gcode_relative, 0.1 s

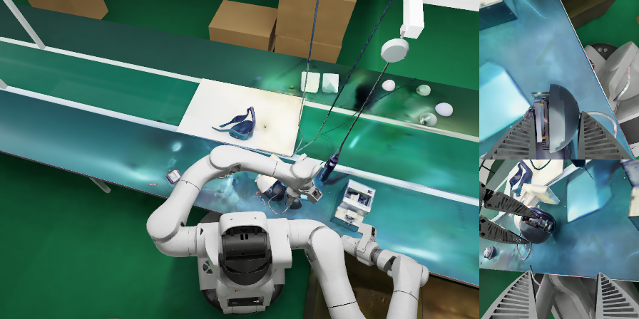R 93 -363 180, 57 47 -67, -19 -72 -67, 86. L 256 -255 155, 1 0 -100, -70 72 -1, 60. Camera -195 17 1368, 49 -2 -87, -6 -100 -1

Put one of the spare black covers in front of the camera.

T1 G91 G1 X0.0 Y0.0 Z0.0 A0.0 B0.0 C0.0 S87.0
T2 G91 G1 X0.0 Y0.6 Z-16.3 A0.0 B0.0 C0.0 S49.4
